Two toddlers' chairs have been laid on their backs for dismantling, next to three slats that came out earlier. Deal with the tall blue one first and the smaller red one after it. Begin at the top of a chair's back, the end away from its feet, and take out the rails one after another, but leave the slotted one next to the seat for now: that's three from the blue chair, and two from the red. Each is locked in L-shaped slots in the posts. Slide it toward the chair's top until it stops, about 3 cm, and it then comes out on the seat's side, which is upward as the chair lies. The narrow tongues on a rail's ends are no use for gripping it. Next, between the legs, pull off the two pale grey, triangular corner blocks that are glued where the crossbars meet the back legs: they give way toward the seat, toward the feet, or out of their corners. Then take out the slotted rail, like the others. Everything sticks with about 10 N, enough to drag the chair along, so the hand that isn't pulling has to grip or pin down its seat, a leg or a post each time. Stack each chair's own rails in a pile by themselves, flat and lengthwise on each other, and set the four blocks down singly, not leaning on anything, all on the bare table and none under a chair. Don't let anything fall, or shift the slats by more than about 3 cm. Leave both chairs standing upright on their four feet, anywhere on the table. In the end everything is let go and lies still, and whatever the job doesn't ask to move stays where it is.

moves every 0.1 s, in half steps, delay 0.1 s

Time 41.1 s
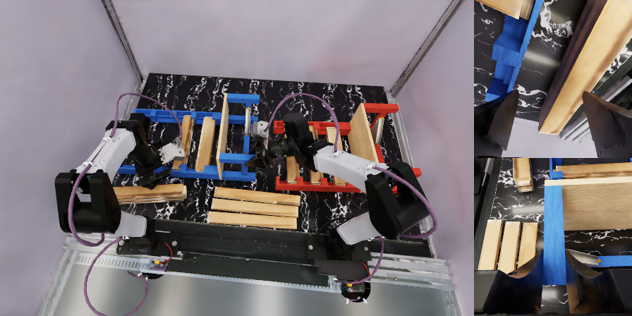C560 R504693356406535505506501600024 L425711349518598502538495408079

L540492599505434503500
L539492601507436505500
L527492575507452505500
L527494575508452506500
L529494578508448506500
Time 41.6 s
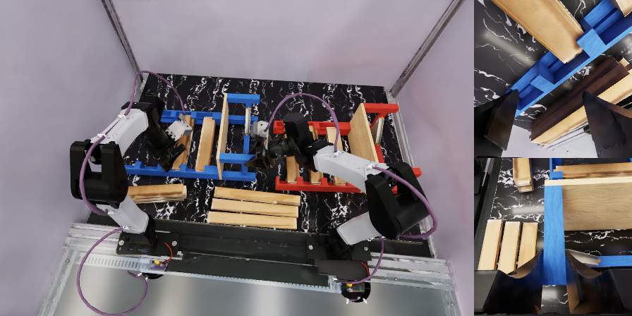C560 R504693356406535505506501600024 L432711364516599506566493425079

L537496593508442506500
L541498597507440505500
L540500596508438506500
L540498593508436506500
L539498586508436506500
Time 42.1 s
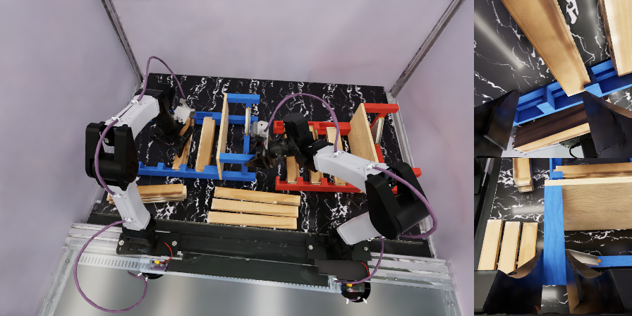C560 R504693356406535505506501600024 L439712379512599509586495450079

L538500579508436506500
L529500563508440506500
L523498549507444507500
L511518530505458506500
L504532523505472506500
